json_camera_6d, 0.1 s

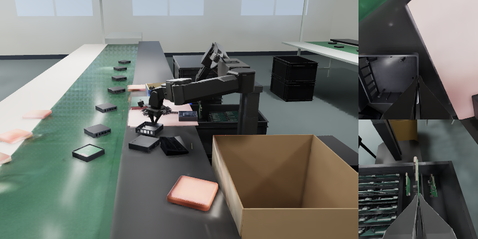R 155 -118 2408, -1 91 -43, -100 -1 -1, 2. L -137 19 1728, -14 91 39, 38 -31 87, 2. Camera 650, 0 -94 -34
{"right": {"position": [0.155, -0.118, 2.408], "rotation": [0.014, -0.425, -0.905, -1.000, -0.014, -0.009], "gripper": 0.002}, "left": {"position": [-0.137, 0.019, 1.728], "rotation": [-0.915, -0.265, 0.304, 0.380, -0.312, 0.871], "gripper": 0.002}}

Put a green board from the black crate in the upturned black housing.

{"right": {"position": [0.155, -0.118, 2.408], "rotation": [0.015, -0.426, -0.905, -1.000, -0.014, -0.010], "gripper": 0.000}, "left": {"position": [-0.144, 0.014, 1.735], "rotation": [-0.961, -0.218, 0.172, 0.238, -0.329, 0.914], "gripper": 0.000}}
